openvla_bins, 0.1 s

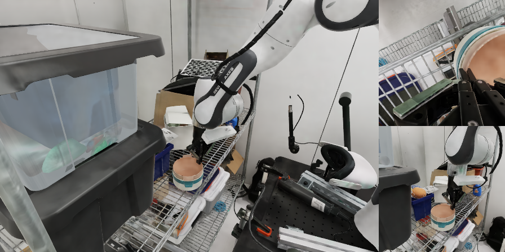R 39 144 903, -7 89 44, -80 21 -56, 3. Camera 650, 0 -87 -49

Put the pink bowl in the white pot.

128 128 128 128 128 128 0
